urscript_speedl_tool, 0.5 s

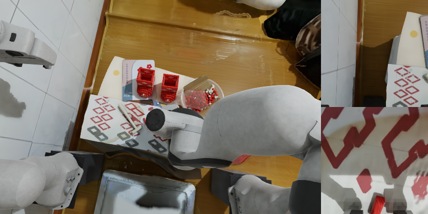R 80 788 95, 34 94 -1, 0 1 100, 26. L -391 493 263, 1 100 2, 100 -1 -8, 78. Camera 806, 0 97 25, 100 0 0

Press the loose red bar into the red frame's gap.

speedl(in_tool([-0.003, -0.004, 0.002, 0.00, 0.00, 0.00]), a=5) # right
rq_move(194) # right
speedl(in_tool([0.000, 0.000, 0.000, 0.00, 0.00, 0.00]), a=5) # left
rq_move(0) # left
